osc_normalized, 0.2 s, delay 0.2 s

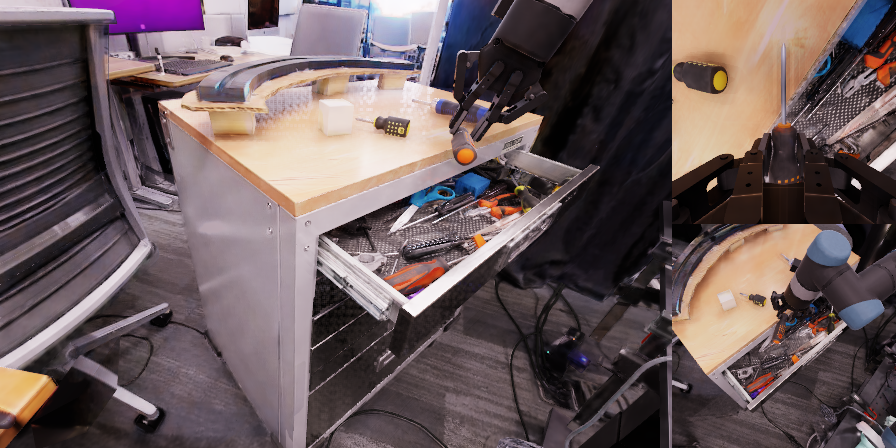R 473 148 50, 25 18 -95, -78 -55 -30, 23. Camera 243 613 186, 60 -57 -56, -65 -76 8

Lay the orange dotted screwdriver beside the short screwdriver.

[0.088, -0.054, 0.067, -0.005, -0.004, 0.218, 0.99]
